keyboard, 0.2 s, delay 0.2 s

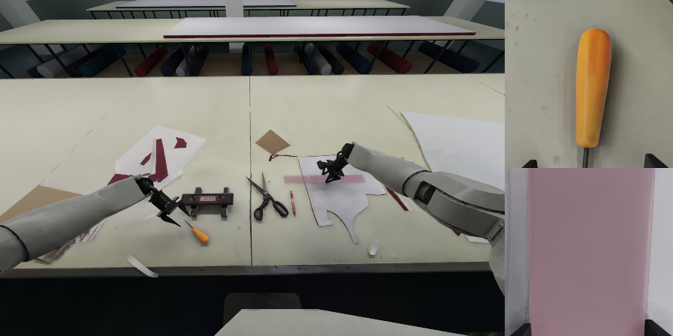R 413 755 534, -27 96 -5, -3 5 100, 52. L -302 684 264, 60 70 -38, -53 -1 -85, 51. Base. Head 0 51. Camera 772, 0 78 63, 100 0 0

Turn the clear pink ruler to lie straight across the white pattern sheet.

R> w1 x13 L> x1
